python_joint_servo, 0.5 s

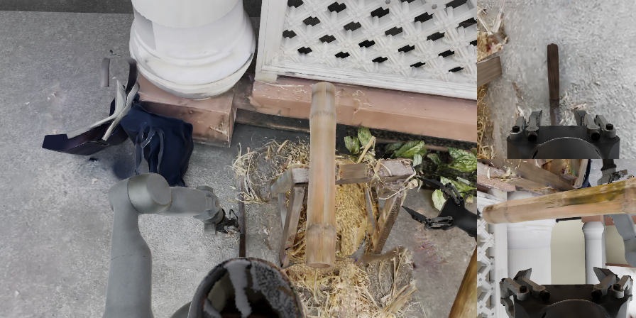R joints -121 20 93 87 -103 -1 76, 397 -426 657, 56 82 -10, -82 57 0, 96. L joints 156 81 -55 -70 11 -16 4, 447 30 115, 0 -33 -94, 1 94 -33, 49. Camera 11 16 1551, 47 0 -89, 2 -100 1
right.servo_j([-2.107, 0.348, 1.627, 1.519, -1.801, -0.009, 1.320])
right.gripper.move(0.096)
left.servo_j([2.721, 1.421, -0.968, -1.221, 0.190, -0.287, 0.069])
left.gripper.move(0.049)

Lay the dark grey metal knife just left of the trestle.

right.gripper.move(0.097)
left.servo_j([2.632, 1.319, -1.027, -1.384, 0.242, -0.274, 0.136])
left.gripper.move(0.050)
